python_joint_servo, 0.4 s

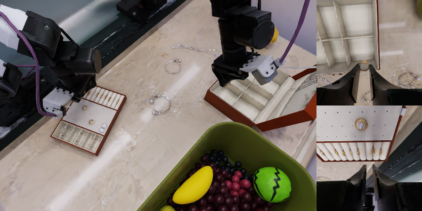R joints 40 79 42 -51 -2 110, 144 -128 54, 0 5 -100, -94 -34 -1, 12. L joints -21 122 103 -41 -6 -13, 474 136 102, 49 -8 -87, -11 -99 2, 20. Camera 543 -255 622, -30 34 -89, 75 66 0
right.servo_j([0.705, 1.380, 0.740, -0.897, -0.036, 1.926])
right.gripper.move(0.012)
left.servo_j([-0.372, 2.127, 1.794, -0.719, -0.101, -0.226])
left.gripper.move(0.020)

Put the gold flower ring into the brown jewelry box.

right.servo_j([0.714, 1.393, 0.742, -0.928, 0.008, 1.933])
left.servo_j([-0.348, 2.206, 1.869, -0.741, -0.137, -0.243])
left.gripper.move(0.015)
